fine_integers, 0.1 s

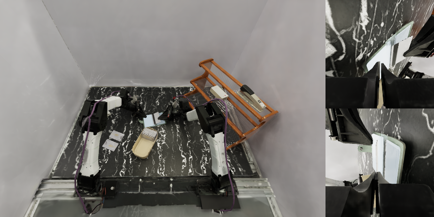R 423 -16 32, 23 92 -33, 8 -35 -93, 1. L 448 91 21, 12 -77 -63, 9 -62 78, 0. Camera -110 -20 812, 62 -2 -79, -1 -100 1
42285,-1588,3178,-19134,790,-2739,69,44793,9081,2145,22492,1673,922,0

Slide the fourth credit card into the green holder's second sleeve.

42342,-1722,3095,-19140,839,-2650,0,44796,9084,2148,22486,1674,921,0
